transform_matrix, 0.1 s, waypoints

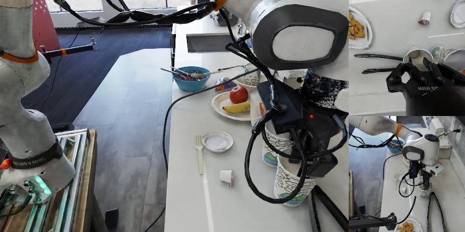R 605 -291 98, 1 0 -100, 35 94 1, 46. Camera 292 -540 446, 17 82 -55, 97 -23 -4
matrix: -0.936 0.353 0.006 0.605 0.353 0.936 0.004 -0.291 -0.004 0.006 -1.000 0.098; gripper: 0.046

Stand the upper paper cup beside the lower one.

matrix: -0.934 0.358 -0.003 0.602 0.358 0.934 0.001 -0.290 0.003 0.000 -1.000 0.099; gripper: 0.047
